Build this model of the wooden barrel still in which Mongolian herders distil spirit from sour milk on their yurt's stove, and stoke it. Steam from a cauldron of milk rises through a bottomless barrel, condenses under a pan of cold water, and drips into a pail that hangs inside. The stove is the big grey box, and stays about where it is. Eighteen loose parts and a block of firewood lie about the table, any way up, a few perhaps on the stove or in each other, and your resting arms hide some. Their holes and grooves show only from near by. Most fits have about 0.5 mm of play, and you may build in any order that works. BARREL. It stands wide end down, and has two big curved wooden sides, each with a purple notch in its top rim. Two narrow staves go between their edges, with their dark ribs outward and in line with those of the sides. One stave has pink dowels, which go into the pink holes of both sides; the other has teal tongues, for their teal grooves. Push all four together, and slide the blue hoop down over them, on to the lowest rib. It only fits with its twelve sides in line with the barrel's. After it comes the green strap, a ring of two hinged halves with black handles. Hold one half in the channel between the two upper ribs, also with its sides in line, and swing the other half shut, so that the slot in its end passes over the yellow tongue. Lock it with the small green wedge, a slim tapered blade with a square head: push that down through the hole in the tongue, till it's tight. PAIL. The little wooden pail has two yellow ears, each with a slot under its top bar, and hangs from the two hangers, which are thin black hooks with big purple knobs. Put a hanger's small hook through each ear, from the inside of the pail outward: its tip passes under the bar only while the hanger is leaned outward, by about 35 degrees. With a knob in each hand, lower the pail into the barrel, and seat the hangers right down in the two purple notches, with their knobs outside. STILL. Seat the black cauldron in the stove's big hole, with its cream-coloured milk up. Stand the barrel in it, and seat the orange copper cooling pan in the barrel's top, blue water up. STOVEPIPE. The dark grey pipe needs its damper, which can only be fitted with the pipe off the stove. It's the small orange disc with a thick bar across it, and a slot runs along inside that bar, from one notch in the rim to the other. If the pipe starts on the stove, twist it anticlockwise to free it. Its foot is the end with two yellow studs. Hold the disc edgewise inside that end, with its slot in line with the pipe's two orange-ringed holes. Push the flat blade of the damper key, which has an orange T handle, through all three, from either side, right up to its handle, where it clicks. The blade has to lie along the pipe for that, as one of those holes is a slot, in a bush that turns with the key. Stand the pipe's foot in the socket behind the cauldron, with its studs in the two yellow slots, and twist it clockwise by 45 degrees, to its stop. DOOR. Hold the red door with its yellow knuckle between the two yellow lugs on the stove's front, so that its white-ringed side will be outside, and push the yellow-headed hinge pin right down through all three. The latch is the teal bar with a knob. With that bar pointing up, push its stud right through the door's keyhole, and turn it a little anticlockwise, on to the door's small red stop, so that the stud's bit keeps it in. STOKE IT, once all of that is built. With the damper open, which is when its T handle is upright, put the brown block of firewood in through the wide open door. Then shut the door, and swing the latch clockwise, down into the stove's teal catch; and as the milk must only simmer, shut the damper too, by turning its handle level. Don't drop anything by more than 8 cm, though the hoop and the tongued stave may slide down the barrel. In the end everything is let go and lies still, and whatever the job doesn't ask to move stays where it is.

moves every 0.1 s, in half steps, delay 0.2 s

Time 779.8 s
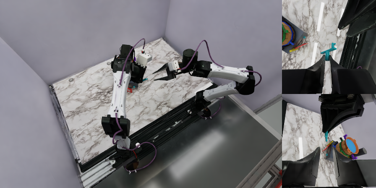C557 R516658378404512476473445579034 L499665376552574543572489431011

L514480505509510494490
L515482504508510493490
L512482504508510493490
L509486504506506495490
L505492504
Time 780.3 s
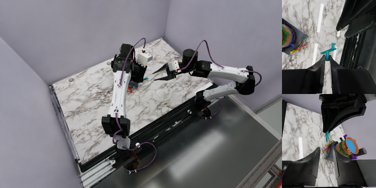C557 R516658378404512476473445579034 L500663376554572543570490429011

L502500504
hold
L499500504
L499500504
hold
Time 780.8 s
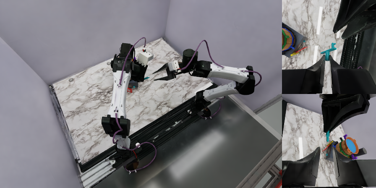C557 R516658378404512476473445579034 L501662376556571543568490427011

R494498498500500497500
R490496497
R490496497
R487502498
R485506494
R482506491
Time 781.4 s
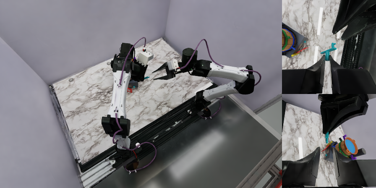C557 R515657378404512476473445579034 L502661377557570544568490427011

R480502493
R486496495
R491490498
R494488498
R495488496
